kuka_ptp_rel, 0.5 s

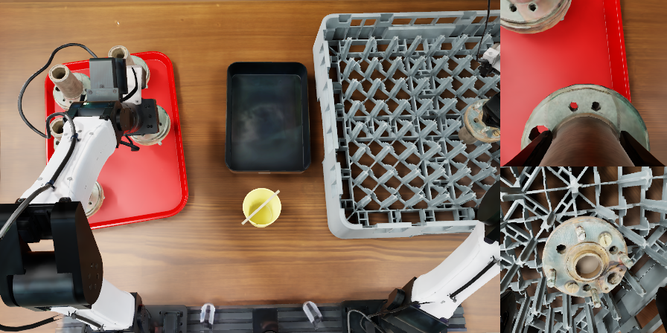R joints -30 121 120 -81 -1 -70, 381 -463 189, 13 -4 -99, 64 -76 11, 95. L joints 2 101 67 -31 5 -2, 412 240 99, 43 -8 -90, 2 -100 10, 46. Camera 42 30 909, 30 -1 -95, -3 -100 0

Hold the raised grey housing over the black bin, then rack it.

R: PTP_REL {A1 2.43, A2 -13.67, A3 -18.68, A4 8.35, A5 -13.21, A6 17.58}
R: GRIP(95.0)
L: PTP_REL {A1 0.16, A2 -1.87, A3 1.04, A4 -1.90, A5 18.15, A6 -9.88}
L: GRIP(0.0)
